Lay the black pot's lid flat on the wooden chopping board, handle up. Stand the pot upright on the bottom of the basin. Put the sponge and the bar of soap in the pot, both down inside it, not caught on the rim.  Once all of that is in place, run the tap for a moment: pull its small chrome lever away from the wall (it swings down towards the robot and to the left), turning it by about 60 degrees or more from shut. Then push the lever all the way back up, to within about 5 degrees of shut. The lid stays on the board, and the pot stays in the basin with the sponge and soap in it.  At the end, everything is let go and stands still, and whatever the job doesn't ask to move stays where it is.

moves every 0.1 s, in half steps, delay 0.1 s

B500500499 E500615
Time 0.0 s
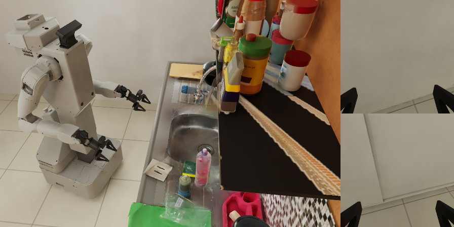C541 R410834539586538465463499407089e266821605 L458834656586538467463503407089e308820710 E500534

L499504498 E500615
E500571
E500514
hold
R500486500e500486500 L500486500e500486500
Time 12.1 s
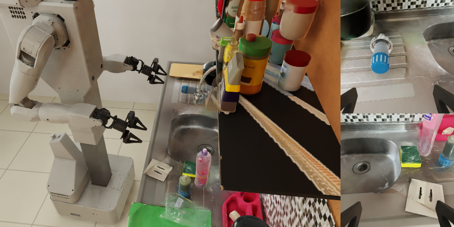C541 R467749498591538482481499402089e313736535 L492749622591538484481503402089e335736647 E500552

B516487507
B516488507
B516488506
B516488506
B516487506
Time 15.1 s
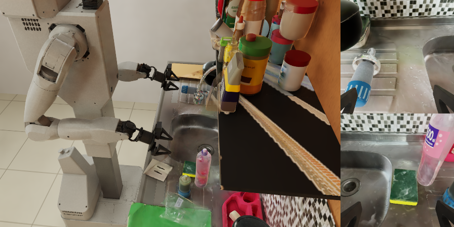C541 R500749481592538491491499400089e343736503 L512749607592538493491503400089e354736616 E500552

B516487507
B516487507
B516487506
B516488506
B516488506
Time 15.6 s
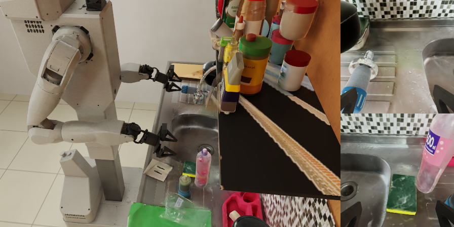C541 R506749478592538493493499400089e349736497 L516749604592538495493503400089e357736610 E500552

B516488506
B512490504
B508493502
B504496501
hold
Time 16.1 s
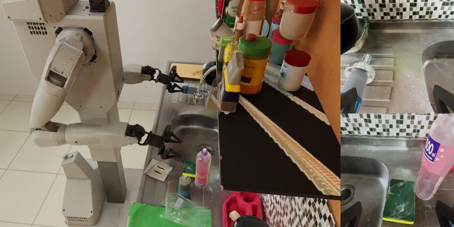C541 R510749476592538494494499400089e353736493 L519749603592538496494503400089e360736607 E500552

hold
hold
L509488517500500502468
L519480535500500504468
L534464560500500506482
L544450575500500506500
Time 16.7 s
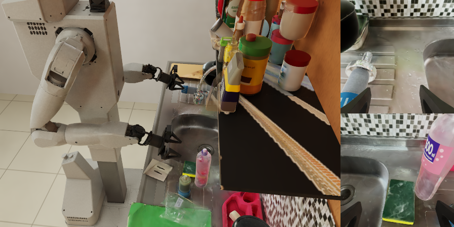C541 R510749476592538494494499400089e353736493 L521749608590543495494502400055e365737610 E500552

L555436588500500506500
L559434596501500508500
L564430604501500508500
L564430604501502508500
L564436604501502510500e598488605
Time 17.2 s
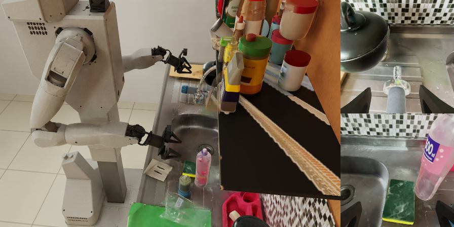C541 R510749476592538494494499400089e353736493 L532736630587550494493500400056e381740624 E500552

L562436606501500512500e589462640
L572446603501500512500e581434673
L582454608501500514500e588412686
L591482592501500512500e588418656
L602498577503500510500e592426628
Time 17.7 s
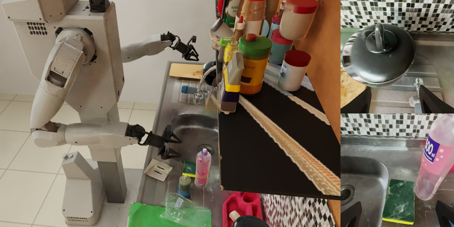C541 R510749476592538494494499400089e353736493 L545727649582556493493498400056e399733649 E500552

L592502557e579436598
L575504541e561450572
L542498525e533470540
L513492513
hold
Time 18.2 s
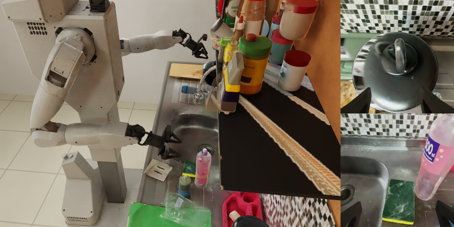C541 R510749476592538494494499400089e353736493 L559728657581558495493500400056e410725664 E500552

hold
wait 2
L518504493
L535506489500498500500
L561506485
L579500488500494496500e571484507
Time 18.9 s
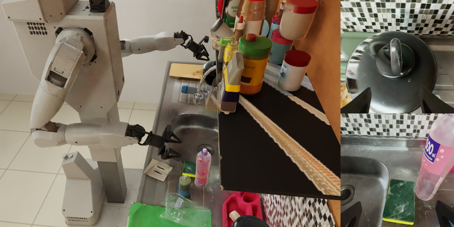C541 R510749476592538494494499400089e353736493 L563732653580560494493499400056e415725663 E500552

L578502494500494496500e567476515
L566506499
L549500515
L537500509
L518498503e513482517
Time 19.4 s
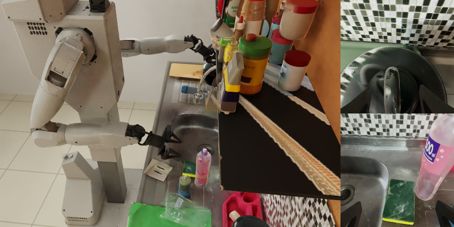C541 R510749476592538494494499400089e353736493 L578735653581558497496499400056e426723663 E500552

L506498498e505482518
L501492508
L503486516
L503492508
L502494504
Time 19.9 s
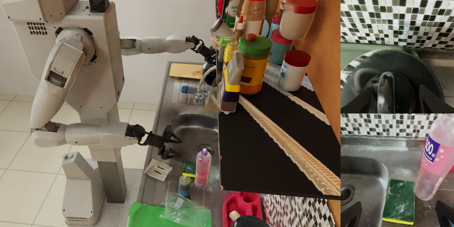C541 R510749476592538494494499400089e353736493 L578736650581558495495498400056e427722664 E500552

L502496504
L500496504
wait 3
L500498500500500500460
L500498500500500500460
L500498500500500500460
L500498498500500500478
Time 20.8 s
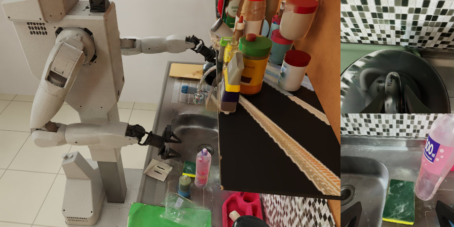C541 R510749476592538494494499400089e353736493 L578736651581558496496499400017e427721665 E500552

L500498498500500500483
L500498498500500500483
L500498498500500500483
L500478500
L500456500
L483438515
L470418530e474452560
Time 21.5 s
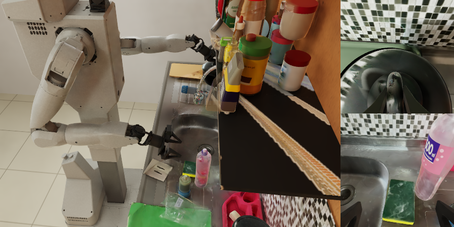C541 R510749476592538494494499400089e353736493 L577734651579561496496499400017e427720666 E500552

L438436563e434434585
L410462587e400424592
L387492603e374424584
L371506604e355420577
L358518611e341418568
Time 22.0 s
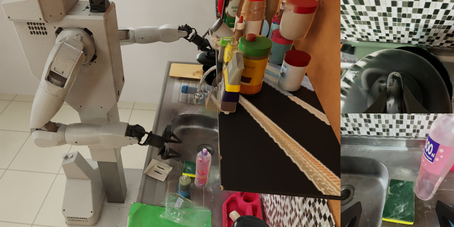C541 R510749476592538494494499400089e353736493 L564724666581559497497499400017e414711679 E500552

L345526630e328416559
L334544645e319418547
L323564655e312422534
L321600656e319436517
L321630660e328448505
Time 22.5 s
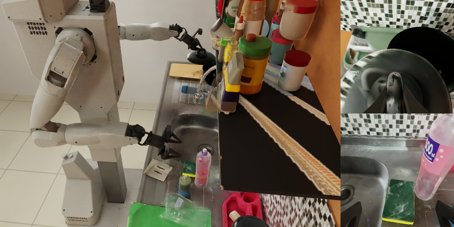C541 R510749476592538494494499400089e353736493 L551729677581559496497497400017e399706683 E500552

L338662646e355468493
L353690629e382486483
L377696601e414500478
L409678569502498506490e450512476
L448622532501494512490
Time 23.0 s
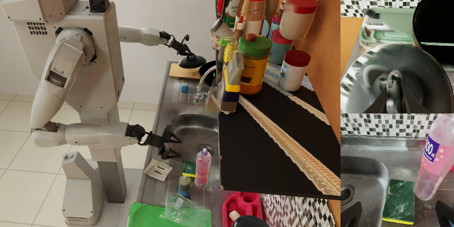C541 R510749476592538494494499400089e353736493 L529762699581559498497501400017e383704682 E500552

L500536494
L500500500500500500490 B500500500
L500500500500500500490
L494506498
hold
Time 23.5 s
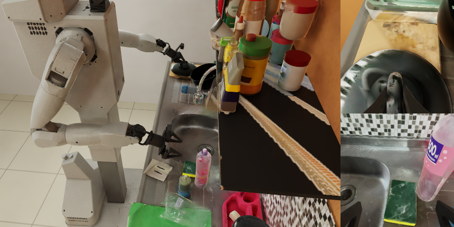C541 R511749477592538495495499400089e353736493 L526766700581559499498500400017e379705680 E500552

hold
L500500500500500500531
L500498500500500500531
L500498500500500500525
L500498500500500500506
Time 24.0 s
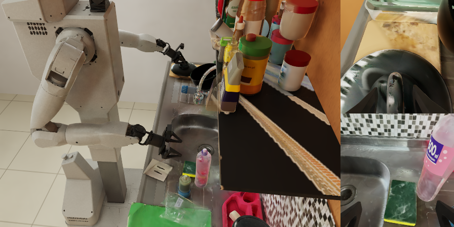C541 R511749477592538495495499400089e353736493 L526766700581559499498500400043e379705680 E500552

hold
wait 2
L496480500
L492464501
L492442495
L495430490
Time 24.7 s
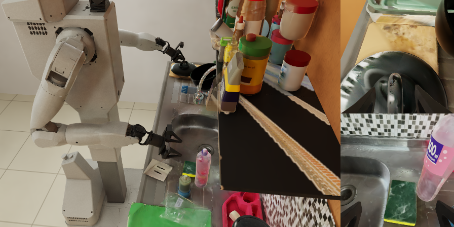C541 R511749477592538495495499400089e353736493 L525760700581559499499500400046e379704680 E500552

L522434469490514495500
L545446453481526489500e533496514
L569456447479530487500e561502516
L585458448477528485500
L560470470487518491500
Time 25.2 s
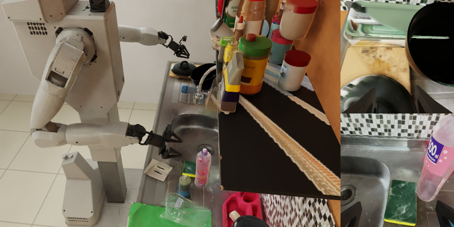C541 R511749477592538495495499400089e353736493 L535749687582550473478484404046e384702683 E500552

L557472482493512490500
L537486490496508494500
L545496481492510497500
L535492484492508497500
L545500487
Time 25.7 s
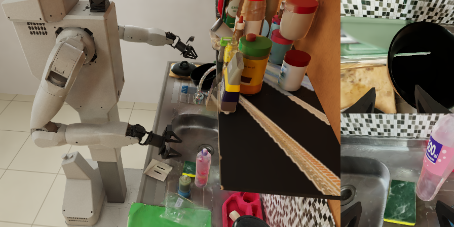C541 R511749477592538494494499400089e353736493 L545747682581545462468479407046e395703685 E500552

L551508485
L545506489
L534500496
L518494503
L506498506
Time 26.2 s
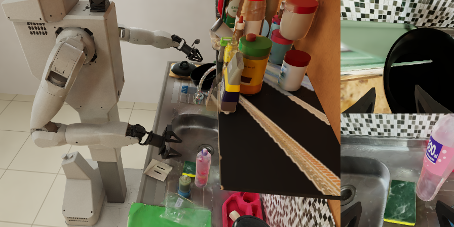C541 R511749477592538494494499400089e353736493 L554749679581544461468479408046e404706683 E500552

hold
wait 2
L512510497502500500500
L524518496504500500500
L540526491
L550526493504498498500
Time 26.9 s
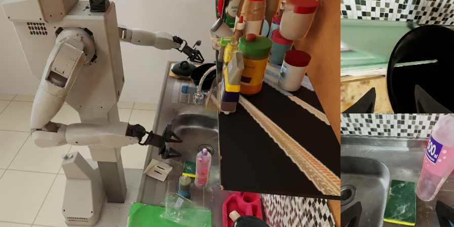C541 R511749477592538494494499400089e353736493 L556753678581545462467480408046e407707682 E500552

L552522493
L547516491
L534510496
L524504496
L512500499
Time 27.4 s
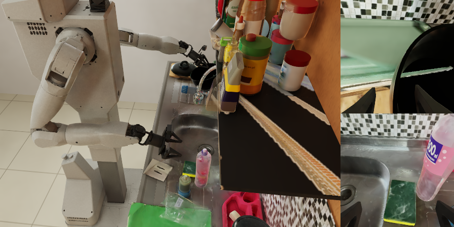C541 R511749477592538494494499400089e353736493 L566760676582545463468482407046e417712677 E500552

L506498500
hold
hold
hold
hold
L500498500500500500460
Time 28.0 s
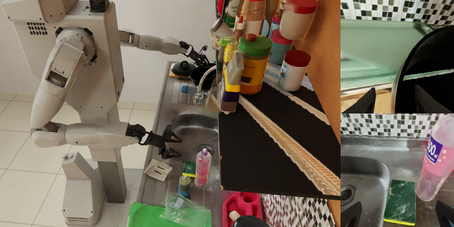C541 R511749477592538494494499400089e353736493 L567760676582545463468482407046e418712677 E500552

L500498500500500500460
L500498500500500500468
L500498502500500500488
L500498504500498500492
L500498504500498500492
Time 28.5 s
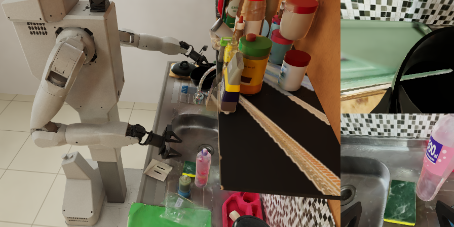C541 R511749477592538494494499400089e353736493 L567760675581544463468482407008e419711677 E500552

L500500502500500500492
R498502500498502504500 L500490502503500508492
R498504500498502506500 L502478504503498516492
R496508500499504510500 L502464500504500528492
R496510502497506510500 L504448498504502532492
R496510502495506512500 L508430499506502536492
R496510504497506514500e510502495 L512416493507504540492
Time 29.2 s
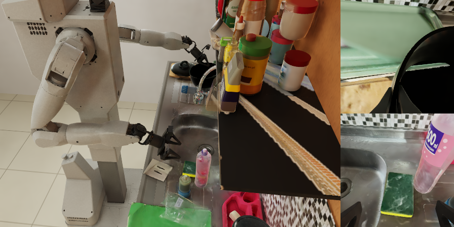C541 R509753476588546491492496400089e354737493 L565759676569564467474479406008e421707681 E500552

R496510502497508516500e514504495 L517376489501504522492
R496512504495506516500 L521340483498502502492
R498512500495506516500 L511368429493504492492e498462526
R500514500495508518500 L496420382496504494492e491488509
R502514500495510518500 L482468353494508496492
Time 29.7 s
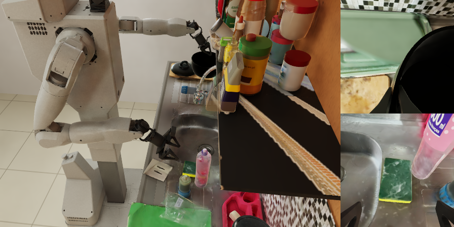C541 R507758476578560482485489402089e358738495 L567734669560576473480482404008e426699686 E500552

R504512506495508516500 L475498341490508499492
R504512504497506516500e526508502 L478500347490506499492
R502512500497506514500e526508494 L482484353490506497492e505518484
R508516499497504508500 L488468358491506493492e511514483
R510522497496502506500 L497462370493502490492
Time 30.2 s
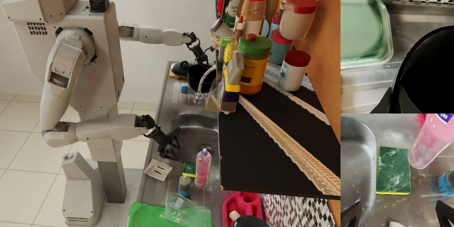C541 R508761477569568476481485403089e364740497 L558742635555578470478479405008e425708679 E500552

R510526497 L495470368493502490492
R512522497 L486486351488506495492e517538459
R514518495e511502479 L478498347488508497492e518526467
R514516495e510502475 L483490365492504495492
R514512493 L494484382493500490492
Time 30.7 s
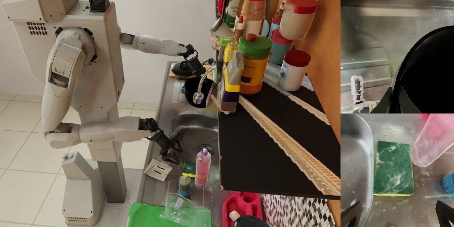C541 R510767476567570475481484403089e367741496 L552747605555579472477481404008e427717670 E500552

R514510493 L493488370489502491492e523528458
R512506497 L480502361488504495492e526518466
R510504497 L481500371490504495492
R510504497 L490498386493500492492
R508504497e507500481 L494496378491500493492e529524450
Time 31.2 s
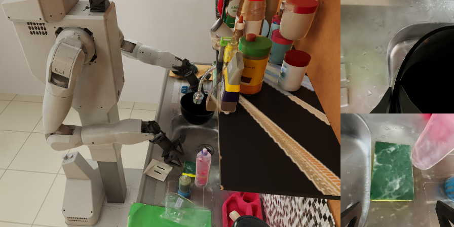C541 R512769475567570474481483403089e368742494 L547755580556578471477481404008e430724660 E500552

R508502497e505500480 L485514375488504497492e529516458
R506500496 L490524390490504495492
R506500496 L501548428494498494492
R504500498 L504562440492498495492
L501570458492502499492
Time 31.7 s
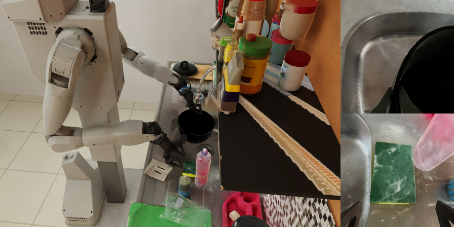C541 R514771475567570475481483403089e369742491 L542771556557576470476480405008e433731648 E500552

R504498500 L504572476494500498492
Re503498484 L509558489494500496492
R502500500e501498482 L511546491494500496492
L509528485492500497492
L509516483492500497492
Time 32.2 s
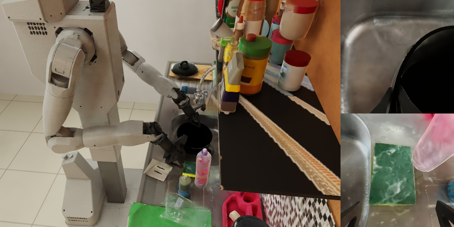C541 R514771474567569474481483403089e370743490 L542791555557577470477480405008e432733644 E500552

L509502481492502497492
L505502486
L503498490
Re501498488 L503492492
Re501498488 L503490492
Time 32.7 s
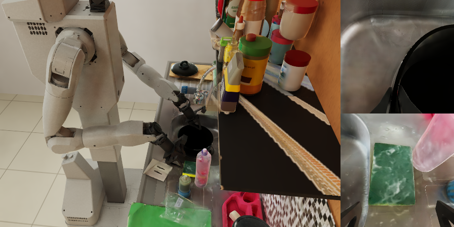C541 R514771475567569474481483403089e370742489 L543792554558575468476478405008e432734643 E500552

L503490490
R502496498 L503488490
L503488490
L501492492
L500494494
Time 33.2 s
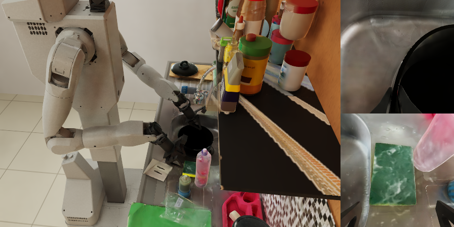C541 R514771475567569475481483403089e370742488 L543793554558575468476478405008e432734643 E500552

L500494494
L500494494
L500494496
L500494496
L500496498
L500496498
L500496498
L500496498
L500496498
L500496500
L500496500
L502496500
L502496500
hold
L502496500500498500534
L502496500500498500534
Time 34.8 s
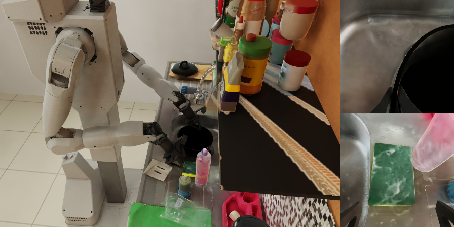C541 R514771475567569474481483403089e370742488 L543792553557575467476477406011e432734643 E500552

L500500504502500500526
L497514512506500502507
L497512512
L497506508
L498506506
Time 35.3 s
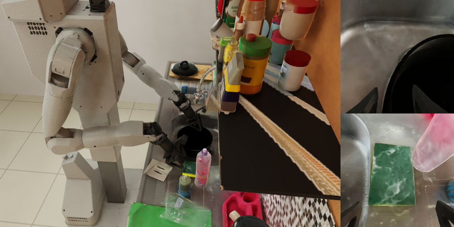C541 R514771475567569474481483403089e371743488 L544790551558574466476476406040e432734643 E500552

R514514503500502500500 L492486507504500498500
R528528506 L487466509
R532530504 L477438514506502494500
R528522500 L469426520509502491500
R519516491 L458428551511502491500
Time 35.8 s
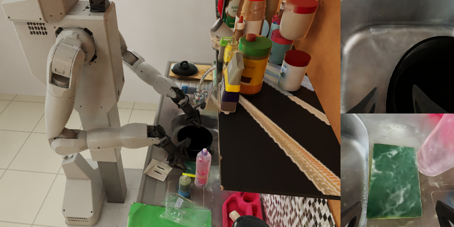C541 R519776474567569473480482404089e374744487 L541780554561573470475482405040e429731648 E500552

R513512485 L449434576513502489500
R511512489504500498500 L447456598515502489500e438458585
R512512493508502497500e509498479 L447474602515502491500e436452583
R512512497512500497500e511498479 L450486584512502495500
R514508495512500497500 L455490567508502497500
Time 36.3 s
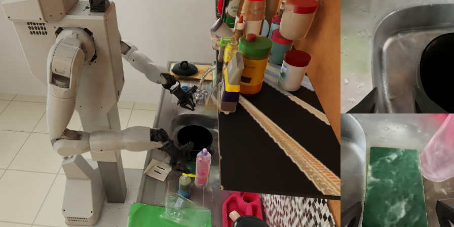C541 R522780473568570477479489403089e377744486 L531768576568570478473496404040e420723665 E500552

R512508497514500497500 L471488548506502496500
R512508505516500497500 L480490535
R506504506510500497500 L489494513
R502500504e501498490 L494494502e490500499
R500500504e499498488 L496498496e492504495
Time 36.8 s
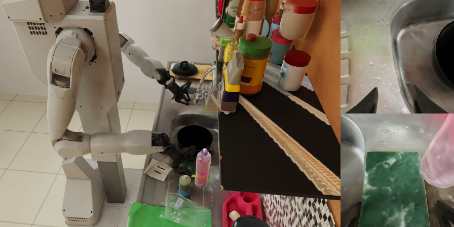C541 R524782472569570483479498402089e379744484 L527767584569569480472500404040e415716673 E500552

L494500494
L496498494
L496498494
hold
hold
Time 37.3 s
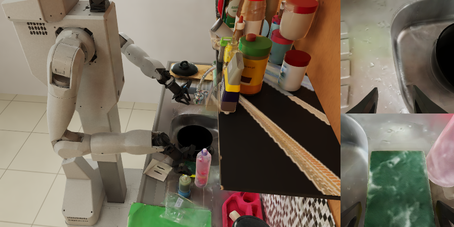C541 R524782473569570484479498402089e379744484 L527766584570569479472499404040e414717673 E500552

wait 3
R500498500500500500494
R500498500500500500494
R498498500500500500489
R500498500500500500489
R500496500500500500489
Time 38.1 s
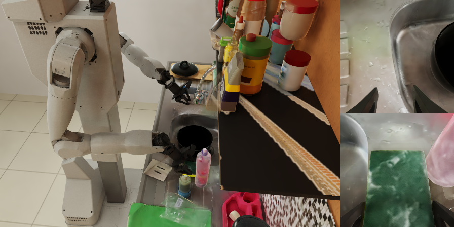C541 R525782473569570484479498402076e379744484 L527766584570569479472499404040e414717673 E500552

R500496500500500500489
R500498500500500502489
R500498500500500502489
R500498500500500500494
R500498500500500500494
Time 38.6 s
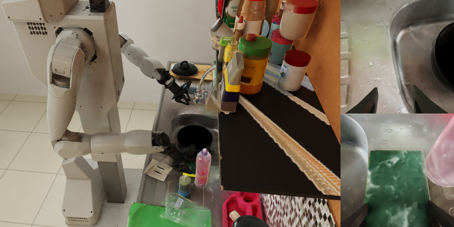C541 R525782473569570484479498402067e379744484 L527766584570569479472499404040e414717673 E500552

R496480506500500500494
R495462510500500500505
R494442528500498500500
R495432544
R502456584502484500500e507498489
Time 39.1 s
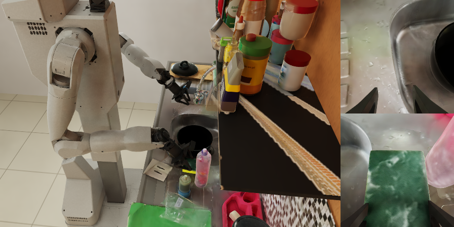C541 R524772476569570483480496402067e379744484 L527766584570569479472499404040e414717673 E500552

R510484616502472502500e516498469
R515504621500466504500
R521504601498472502500
R524504611500472502500
R521508621500470504500
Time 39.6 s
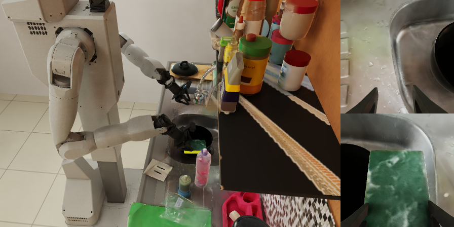C541 R526772505569572501503498400067e384745482 L527766584570569479472499404040e414717673 E500552

R522522613498470504500e564500473
R526532606500470506500e574498467
R526562558495482514500
R529582516490498523500
R521582507492502523500
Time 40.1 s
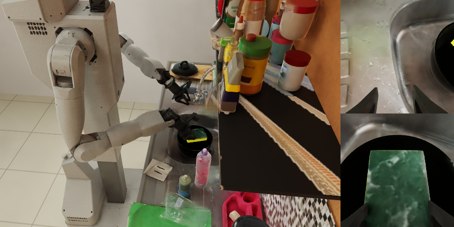C541 R531786528558580512523498403067e399745478 L527766584570569479472499404040e414717673 E500552

R515568515497498518500
R512544505497500512500e543494487
R510530499497500508500
R508510497
R507500489
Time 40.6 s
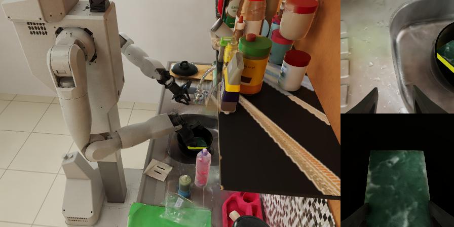C541 R532798532548587512525500403067e408745478 L527766584570569479472499404040e414717673 E500552

R502498496
hold
hold
R502498500500500500515
R502498500500500500515
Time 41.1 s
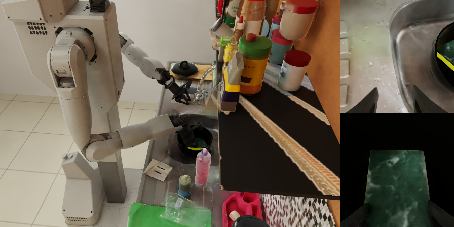C541 R532799532548587512525499403072e409745478 L527766584570569479472499404040e414717673 E500552

R500498500500500500510
hold
hold
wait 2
R498474498502500494500
R494450498503500488500
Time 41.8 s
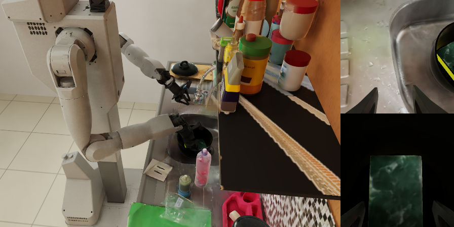C541 R533797532549586512525499403081e408745476 L527766584570569479472499404040e414717673 E500552

R491418493505500480500
R483406489506500475500e468490440
R473398458504500478500e464482412
R467400426501498482500
R470414388495498488500
